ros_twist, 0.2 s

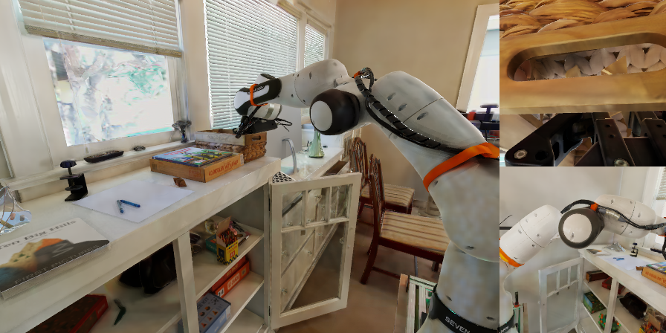R 823 -376 77, 56 -14 -82, 22 97 -2, 20. Camera 125 526 294, 56 -78 -29, -82 -57 -2

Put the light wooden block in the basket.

twist: {linear: {x: 0.012, y: -0.006, z: -0.025}, angular: {x: -0.02, y: 0.02, z: 0.01}}
gripper: {position: 0.000}
